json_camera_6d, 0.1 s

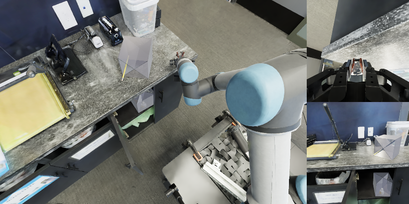R 153 -237 917, 3 -42 90, -100 -3 2, 22. Camera 1147, 0 -45 -89
{"arm": {"position": [0.153, -0.237, 0.917], "rotation": [-0.014, 0.905, 0.426, -0.999, -0.026, 0.024], "gripper": 0.022}}

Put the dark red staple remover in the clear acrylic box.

{"arm": {"position": [0.153, -0.246, 0.899], "rotation": [-0.016, 0.903, 0.429, -0.999, -0.027, 0.021], "gripper": 0.000}}
